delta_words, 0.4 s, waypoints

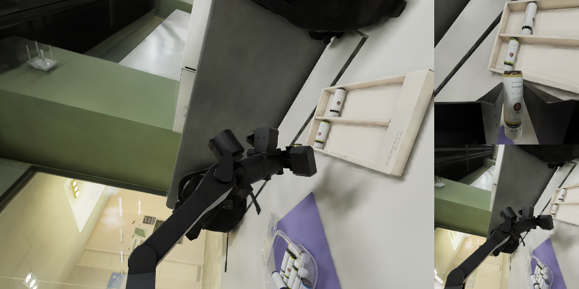R -247 283 441, 14 82 55, 62 36 -70, 21. Camera 381, -53 15 84, 28 96 0

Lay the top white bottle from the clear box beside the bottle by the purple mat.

R right 45 down 28 away 29 tipnear 1 cw 11 tipleft 4 close 5
